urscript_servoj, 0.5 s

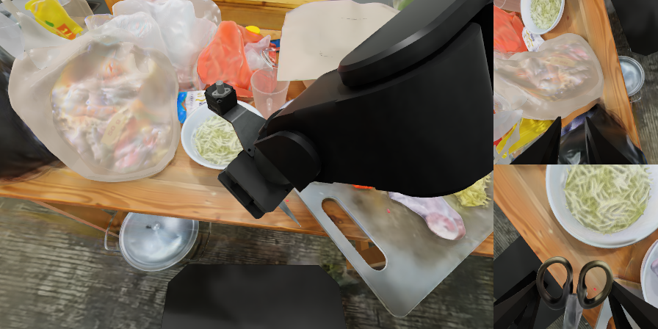R joints 87 172 -83 -140 -134 -82 23, 363 13 94, 24 25 -94, 74 -67 1, 67. L joints 99 -92 -74 117 31 -83 -7, 387 352 212, 33 -41 -85, -79 36 -49, 25. Torso joints 145. Base. Camera 218 25 380, 50 0 -87, 1 -100 0
servoj([1.5183, 3.0100, -1.4548, -2.4467, -2.3398, -1.4373, 0.3964]) # right
rq_move(84) # right
servoj([1.7216, -1.6000, -1.2848, 2.0382, 0.5489, -1.4424, -0.1270]) # left
rq_move(193) # left
set_torso([0.145])
set_base([0.000, 0.000, 0.0000])

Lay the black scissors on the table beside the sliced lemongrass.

servoj([1.5595, 3.0361, -1.5214, -2.4598, -2.3398, -1.5184, 0.4281]) # right
rq_move(102) # right
servoj([1.7423, -1.5925, -1.2650, 2.0079, 0.6676, -1.4846, -0.2350]) # left
rq_move(189) # left
set_torso([0.149])
set_base([0.000, 0.000, 0.0010])
